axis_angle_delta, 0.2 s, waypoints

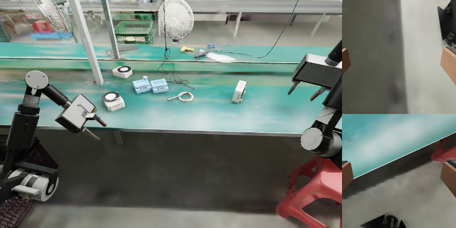R 671 -531 247, 25 -8 -96, -45 -89 -4, 74. L 614 316 89, -5 -52 -86, -100 9 0, 74. Base. Head 0 43. Camera 130 0 637, 74 0 -68, 0 -100 0

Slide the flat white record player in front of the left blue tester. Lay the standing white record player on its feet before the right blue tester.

right position: 0.0 0.0 0.0
left position: 0.0 0.0 0.0
base: 0.9 0.4 0.0
head: 0.0 -0.2
